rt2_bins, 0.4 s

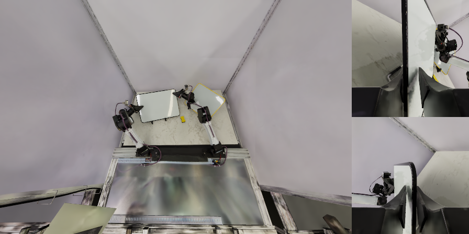R 592 59 158, 48 84 25, 58 -9 -81, 15. L 440 397 126, 81 -59 5, -40 -48 78, 21. Camera -165 16 949, 50 2 -86, 1 -100 -2

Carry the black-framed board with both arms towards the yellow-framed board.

0 114 109 131 126 128 110 232 136 117 128 125 128 111 213
